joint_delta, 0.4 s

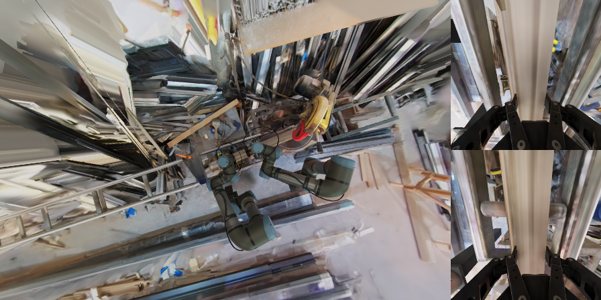R joints -36 -97 -114 -67 85 -39, 393 -41 119, 0 -15 -99, 100 6 0, 58. L joints -80 -81 -133 -59 73 -83, 379 165 122, 1 -27 -96, 100 6 0, 58. Camera 402 226 1525, 4 -1 -100, -31 -95 0

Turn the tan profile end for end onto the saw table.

R480513565431514533459 L489482609402514544460
